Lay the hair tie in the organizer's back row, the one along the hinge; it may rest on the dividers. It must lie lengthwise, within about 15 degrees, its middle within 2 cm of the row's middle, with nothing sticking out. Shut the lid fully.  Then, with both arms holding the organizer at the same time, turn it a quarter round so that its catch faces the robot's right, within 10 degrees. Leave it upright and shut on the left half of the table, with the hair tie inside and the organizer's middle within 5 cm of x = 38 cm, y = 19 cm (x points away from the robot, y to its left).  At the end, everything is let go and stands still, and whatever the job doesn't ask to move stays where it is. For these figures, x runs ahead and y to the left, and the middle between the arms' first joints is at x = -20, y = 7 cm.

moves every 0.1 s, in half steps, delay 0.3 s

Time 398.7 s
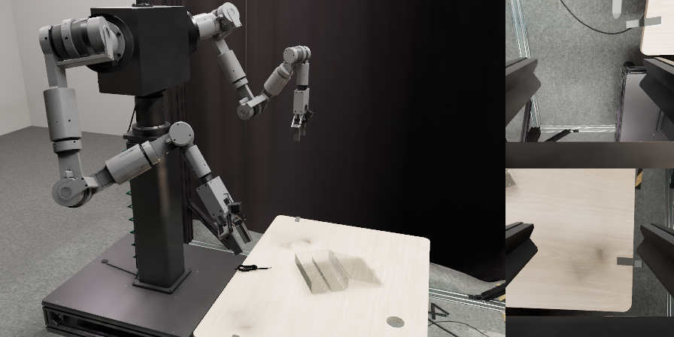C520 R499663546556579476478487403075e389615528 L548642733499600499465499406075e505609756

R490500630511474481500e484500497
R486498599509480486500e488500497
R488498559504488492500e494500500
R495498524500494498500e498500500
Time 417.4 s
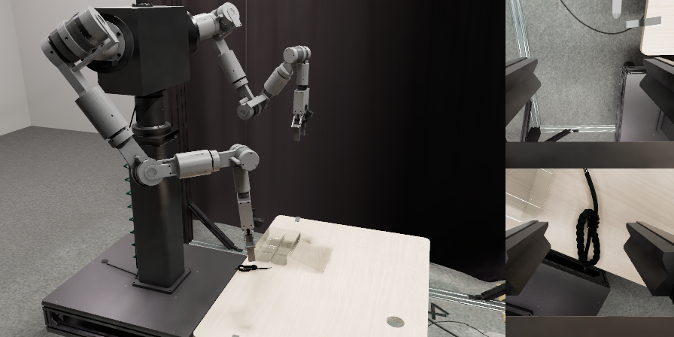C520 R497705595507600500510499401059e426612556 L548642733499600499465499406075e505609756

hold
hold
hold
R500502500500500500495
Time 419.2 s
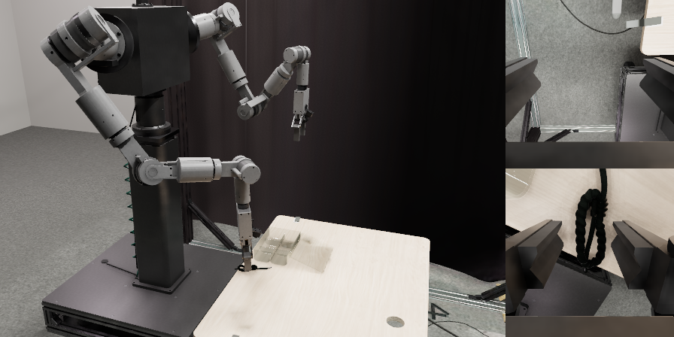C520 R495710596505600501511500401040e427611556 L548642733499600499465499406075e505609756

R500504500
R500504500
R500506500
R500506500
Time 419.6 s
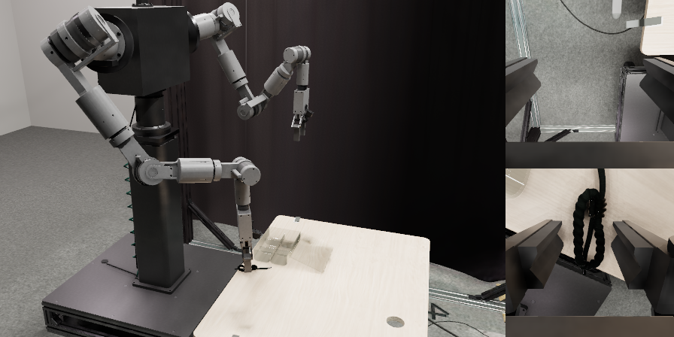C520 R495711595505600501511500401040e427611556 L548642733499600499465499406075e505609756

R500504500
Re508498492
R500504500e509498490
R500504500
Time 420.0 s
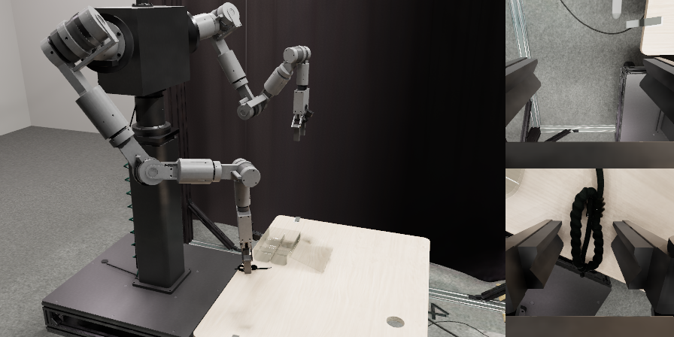C520 R495712595505600501511500401040e427611556 L548642733499600499465499406075e505609756

R500504498
R502504500
R500506500
R500506500
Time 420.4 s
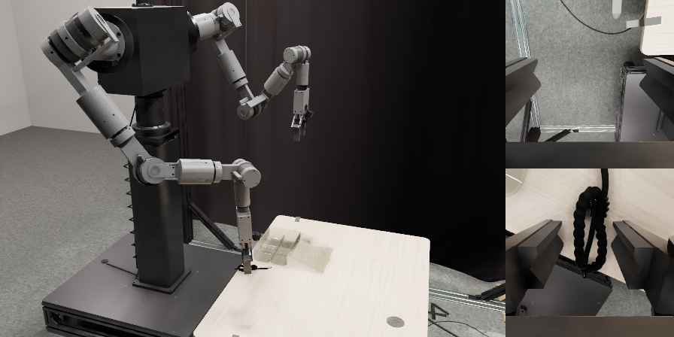C520 R495713595505600501511500401040e428611555 L548642733499600499465499406075e505609756

R500500500
R500500500
R500500500
R498498500
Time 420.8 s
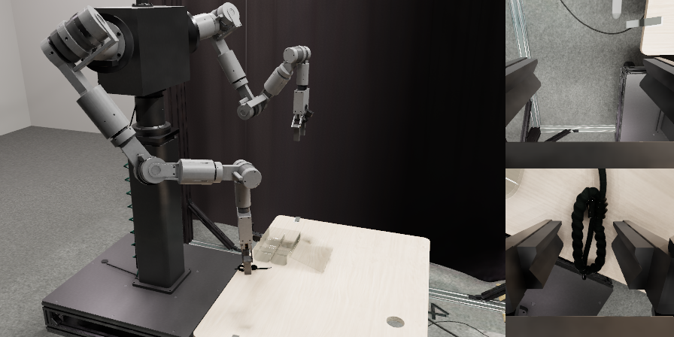C520 R495713595505600501510501401040e428611555 L548642733499600499465499406075e505609756

hold
R500498500
R500496500
R500496500500500500495
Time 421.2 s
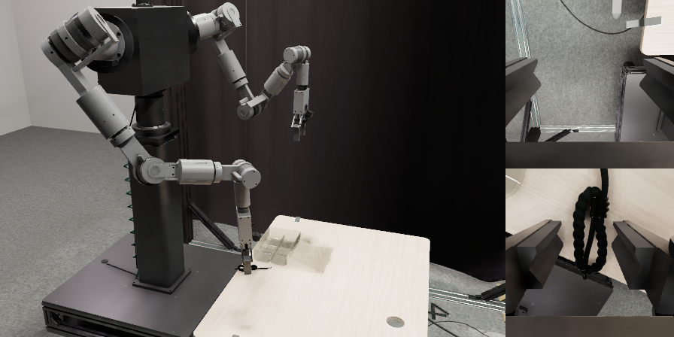C520 R495713596505600501511501401040e428611555 L548642733499600499465499406075e505609756

R500498498500502500495
R500500500500500500492
R500500500500500500492
R500500500500500500492
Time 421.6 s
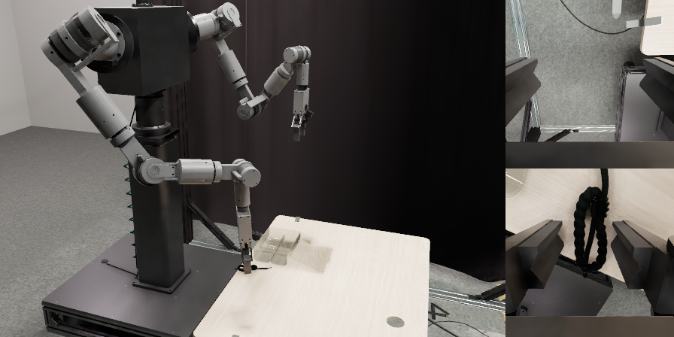C520 R495713596505600501511501401036e428611555 L548642733499600499465499406075e505609756

R500500500500500500492
R500500500500500500492
R500500500500500500492
R500500500500500500492
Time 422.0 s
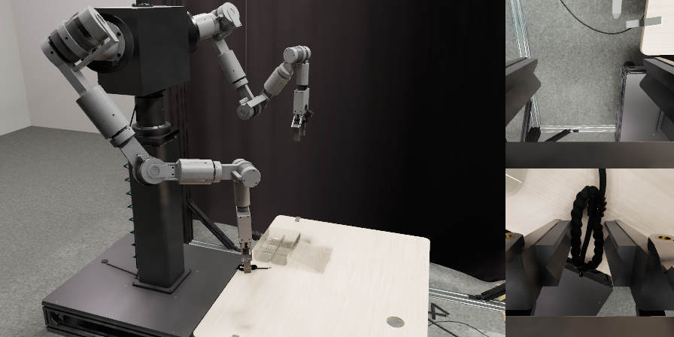C520 R495713596505600501511501401024e427611555 L548642733499600499465499406075e505609756

R500500500500500500495
R500500500500500500495
R500464500500500500506
R500426500
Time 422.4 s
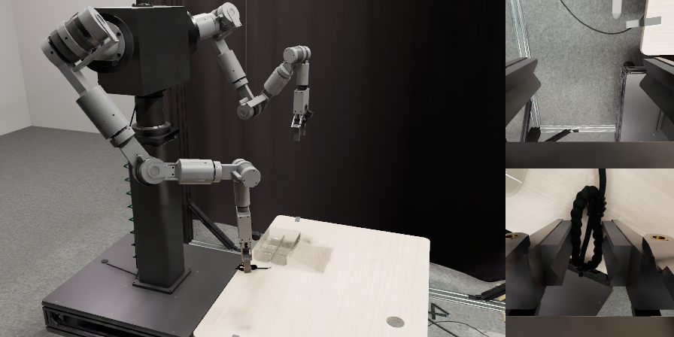C520 R495713596505600501511501401023e427611555 L548642733499600499465499406075e505609756

R500406500
R500398498
R502440498
R502484500
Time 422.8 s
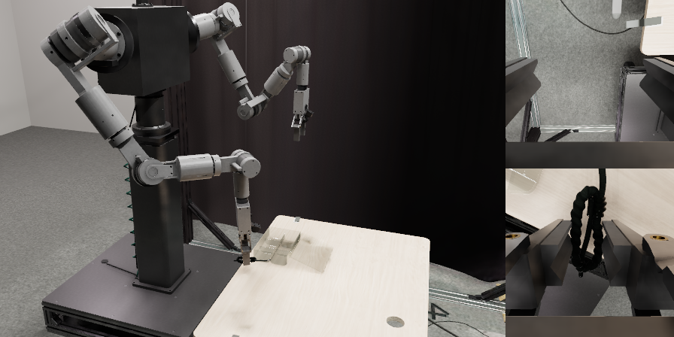C520 R494700595505600501511500401023e428611553 L548642733499600499465499406075e505609756

hold
hold
hold
L502502498500502500500e500500500
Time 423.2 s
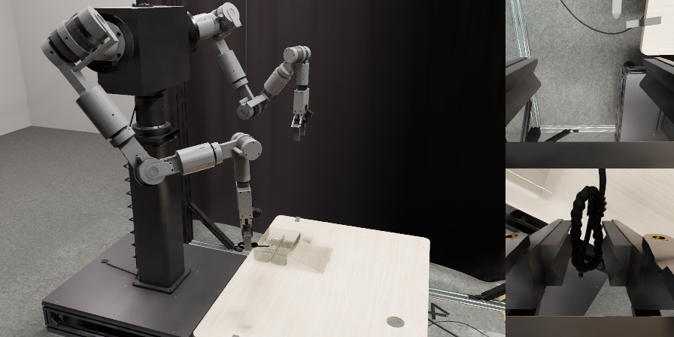C520 R495692595506600501511500401023e429611552 L548642733499600499465499406075e505609756

L505506488502510498500e500500498
L507512478506522494500e498500496
L512518467508534492500e498500494
L515524457510544493500e498498492
L515530447515552491500e499498490
L514538437517560489500e497500488
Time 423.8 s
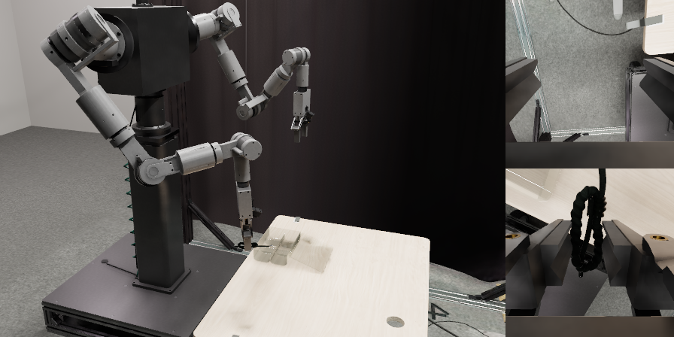C520 R495692595506600501511500401023e429611552 L551644729503600503451504413075e505609755

L510544428519568489500e495500486
L505548420521574489500e493500484
L499552414523580487500e491500481
L493556409523584487500e489502481
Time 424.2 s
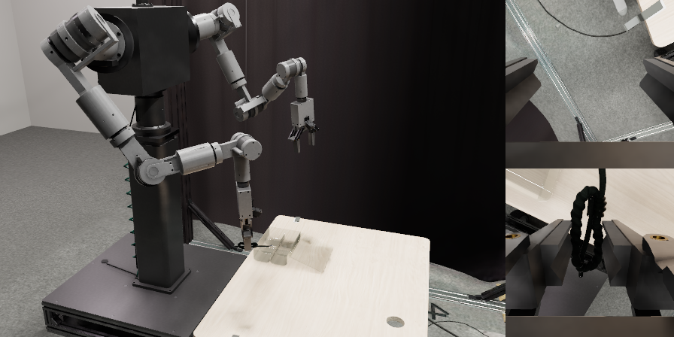C520 R495692595506600501511500401023e429611552 L554652716514598512418518445075e504609753

L484558405525588487500e487502479
L474560402529592486500e485502477
L464562402529592486500e485502477
L454564403529592486500e483502479
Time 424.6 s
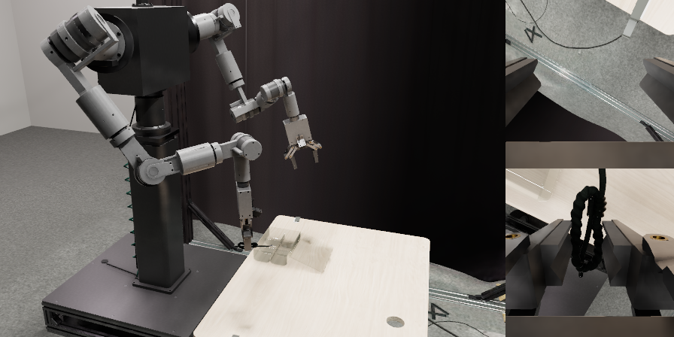C520 R495692595506600501511500401023e429611552 L552665694534593515407531518075e502609748

L445562407529592486500e481502479
L435562412531590486500e481504479
L431560420529586486500e481502479
L428554428527580486500e481504483
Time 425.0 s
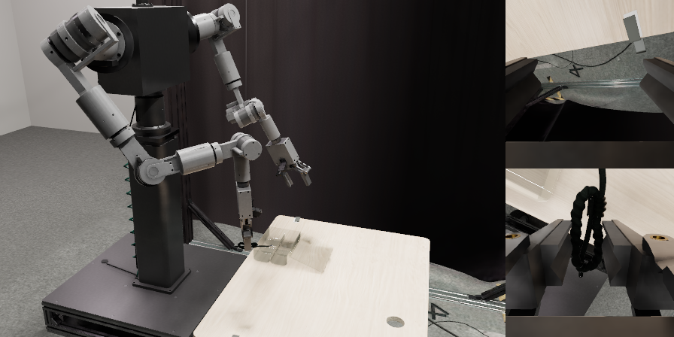C520 R495692595506600501511500401023e429611552 L543677676549587506439529574075e499609744

L428550438525572485500e481504485
L429546446521564487500e483504487
L436540458519556489500e486502491
L448532469515546491500e488502493
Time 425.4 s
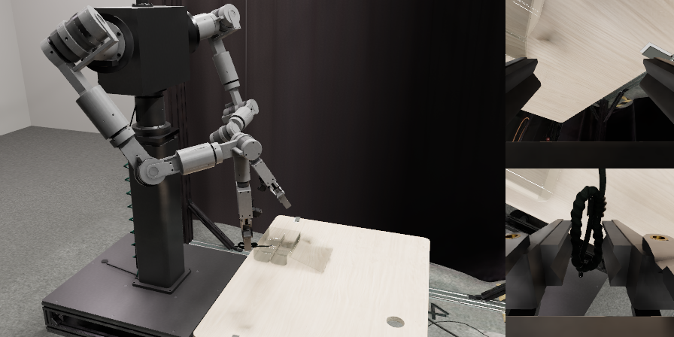C520 R495692595506600501511500401023e429611552 L529689660558581492496513599075e495610741

L461524478510532493500e490502495
L477514489506518496500e494500496
L490504495502506500500e498500500
hold
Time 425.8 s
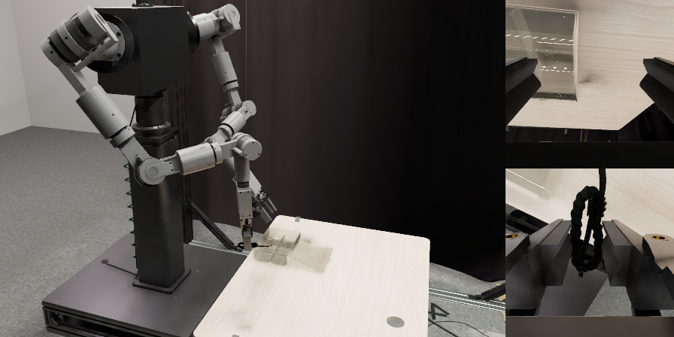C520 R495692595506600501511500401023e429611552 L518696653559579481531500595075e492610739

hold
hold
hold
R502502502500498500500e504498500
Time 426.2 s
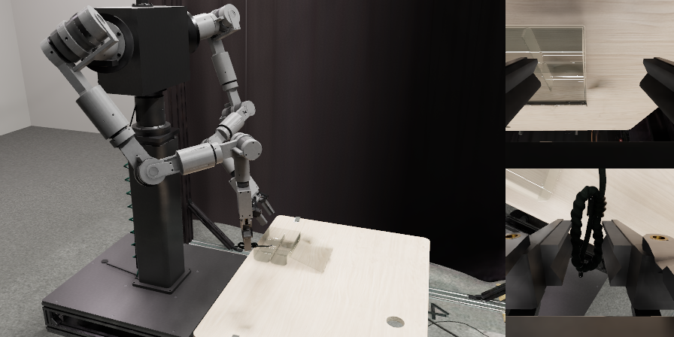C520 R495692595506600501511500401023e429611552 L516697652558579480534499594075e492611738

R508502508500490500500e508496502
R515502517502480498500e514494503
R525504525504472496500e520492503
R530506532504464496500e526488506
R536506538504458496500e532486508
R540504540504454494500e533484510
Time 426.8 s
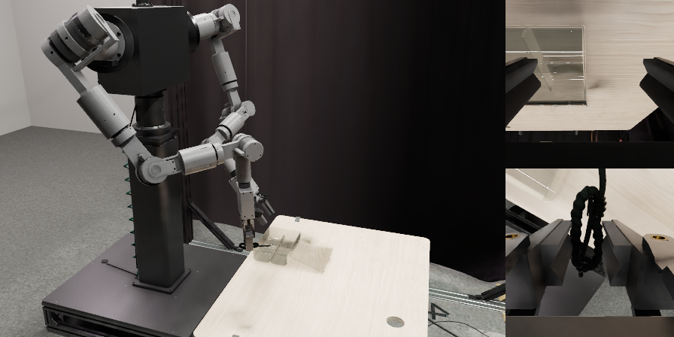C520 R498693598506600503524501403023e432610552 L516697652558579480534499594075e492611738

R544502541504452492500e534482508
R546504539505452490500e536480508
R550502537505452490500e536480508
R550500533503454490500e535478510
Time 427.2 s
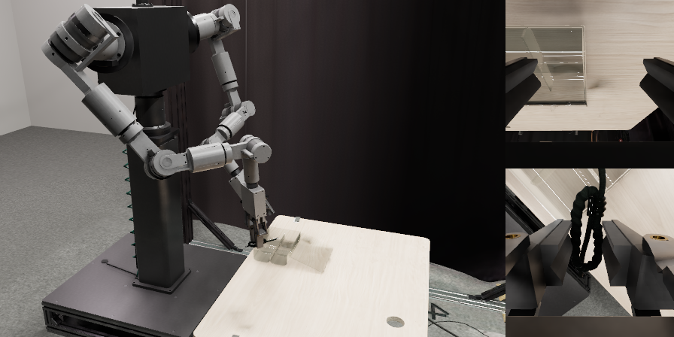C520 R505694606508599508556502417023e438606554 L516697652558579480534499594075e492611738

R550498529503456488500e534478508
R547498525501458488500e530480506
R545496519501464488500e528480508
R541494516501470490500e524482507
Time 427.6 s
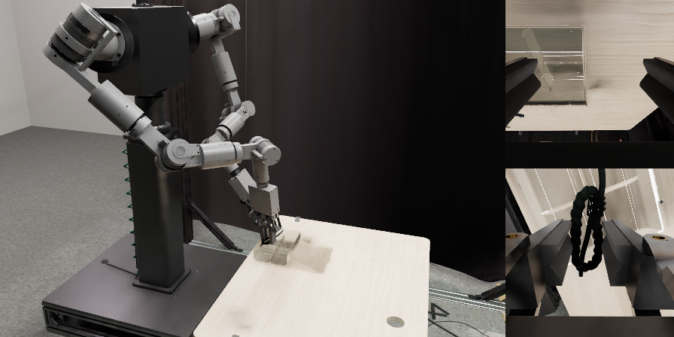C520 R516695613512598515582499443023e445602556 L516697652558579480534499594075e492611738

R533496512498476492500e522484507
R527494510498482492500e516488505
R516496505500490496500e508494502
R506500500e502498500
